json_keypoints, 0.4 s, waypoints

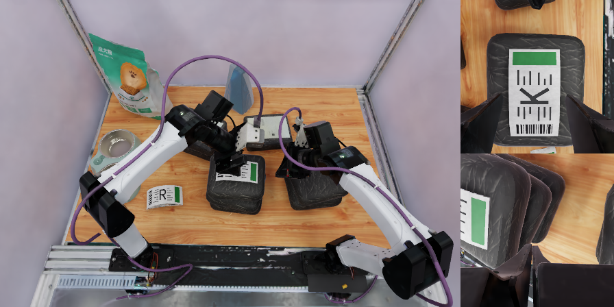R 231 -128 181, 39 52 -76, 16 -85 -50, 0. L 236 -4 239, -6 -69 -72, -100 6 2, 69. Camera -156 6 947, 51 2 -86, 2 -100 -1
{"right": {"points": [184.3, -190.5, 272.3, 229.8, -119.9, 186.1, 232.9, -136.9, 176.1]}, "left": {"points": [242.6, 79.4, 325.0, 191.3, -1.0, 239.6, 280.3, -6.5, 237.9]}}

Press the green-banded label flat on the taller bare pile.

{"right": {"points": [182.6, -189.7, 271.7, 229.7, -120.1, 185.5, 232.8, -137.2, 175.7]}, "left": {"points": [242.4, 80.7, 310.2, 210.3, -0.8, 224.4, 260.5, -4.2, 223.6]}}
